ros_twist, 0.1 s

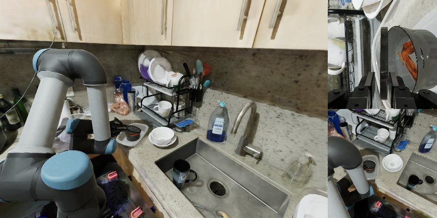R 325 301 95, 92 -8 -39, -39 3 -92, 16. Camera 3 -397 579, 63 66 -42, 73 -68 3

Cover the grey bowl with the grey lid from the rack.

twist: {linear: {x: -0.035, y: 0.006, z: 0.001}, angular: {x: 0.00, y: 0.00, z: 0.00}}
gripper: {position: 0.016}
